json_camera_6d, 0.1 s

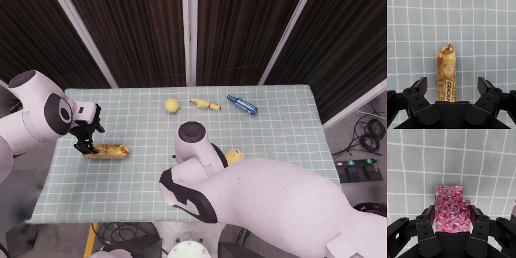R -22 164 824, -5 48 87, 9 87 -48, 52. L -347 44 791, 19 50 84, -1 86 -51, 78. Camera 894, 0 -39 -92
{"right": {"position": [-0.022, 0.164, 0.824], "rotation": [0.994, -0.055, 0.090, 0.091, 0.875, -0.476], "gripper": 0.052}, "left": {"position": [-0.347, 0.044, 0.791], "rotation": [0.982, -0.088, -0.168, -0.010, 0.861, -0.509], "gripper": 0.078}}

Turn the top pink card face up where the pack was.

{"right": {"position": [-0.020, 0.127, 0.786], "rotation": [0.965, 0.040, 0.260, 0.108, 0.841, -0.530], "gripper": 0.035}, "left": {"position": [-0.304, 0.035, 0.765], "rotation": [0.871, -0.221, -0.438, -0.032, 0.865, -0.500], "gripper": 0.078}}
